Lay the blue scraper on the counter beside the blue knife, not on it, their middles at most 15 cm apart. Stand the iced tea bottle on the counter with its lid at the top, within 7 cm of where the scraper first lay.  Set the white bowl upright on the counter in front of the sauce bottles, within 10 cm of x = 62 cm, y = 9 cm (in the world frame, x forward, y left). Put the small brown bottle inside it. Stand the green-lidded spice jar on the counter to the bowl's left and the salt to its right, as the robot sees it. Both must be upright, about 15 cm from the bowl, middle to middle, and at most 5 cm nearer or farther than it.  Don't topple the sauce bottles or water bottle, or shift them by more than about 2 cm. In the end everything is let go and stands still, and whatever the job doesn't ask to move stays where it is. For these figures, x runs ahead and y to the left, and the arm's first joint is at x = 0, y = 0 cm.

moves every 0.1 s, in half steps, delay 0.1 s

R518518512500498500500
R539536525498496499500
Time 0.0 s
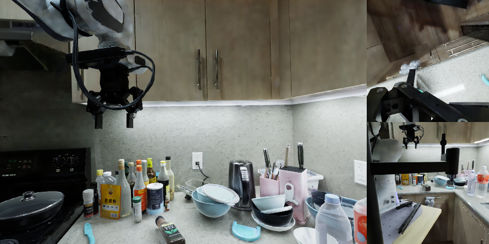C500 R454505366499599490403502523088e420434259

R557552538498494499500
R572564544497492498500
R578566547497490498500
R561550536497492498500
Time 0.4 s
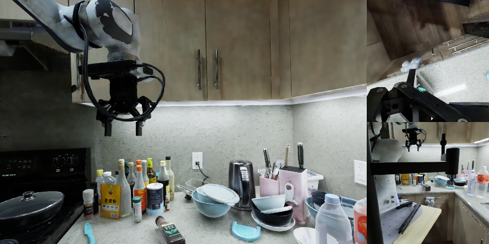C500 R460511371500599490402502522088e422432264

R561546536497492498500
R566542539498492496500
R574544546498490496500
R564534538498492496500
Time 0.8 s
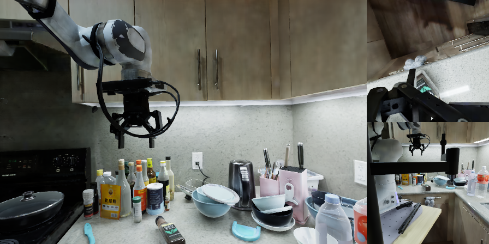C500 R467520376500599489402503519088e426431272

R567538541498492496500
R569542545500490497500
R577548548500490497500
R564538538498492499500
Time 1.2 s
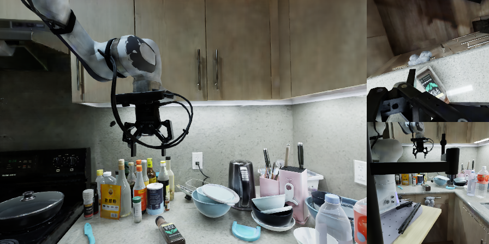C500 R474526380501599489402503517088e429430279

R567542541498492499460
R569544545501490498460
R578548549502490497460
R566538539501492498463
